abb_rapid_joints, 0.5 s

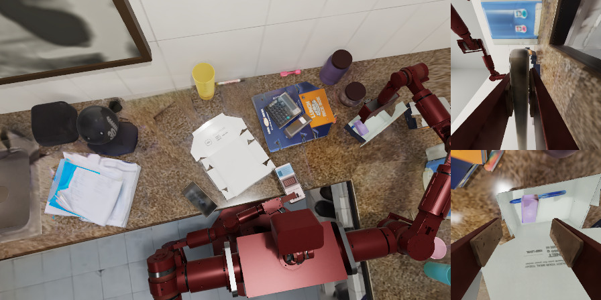R joints 26 56 -29 -49 110 92 -10, 474 -526 137, -15 -7 -99, 35 -94 1, 55. L joints 63 85 -7 -101 30 11 45, 196 -125 110, 23 -97 -1, 0 1 -100, 11. Camera 164 163 1345, 22 -4 -98, -17 -99 0
T_ROB_R: MoveAbsJ [25.8,56.0,-29.0,-49.4,110.4,91.9,-9.7], vmax, fine, tool0;
T_ROB_R: g_MoveTo 55.1;
T_ROB_L: MoveAbsJ [63.2,84.7,-7.2,-100.7,29.6,10.9,45.1], vmax, fine, tool0;
T_ROB_L: g_MoveTo 10.6;

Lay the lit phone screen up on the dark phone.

T_ROB_R: MoveAbsJ [25.1,55.7,-29.0,-48.9,110.5,91.8,-10.1], vmax, fine, tool0;
T_ROB_R: g_MoveTo 55.2;
T_ROB_L: MoveAbsJ [66.8,78.7,-14.9,-103.0,31.5,3.9,41.8], vmax, fine, tool0;
T_ROB_L: g_MoveTo 0.0;
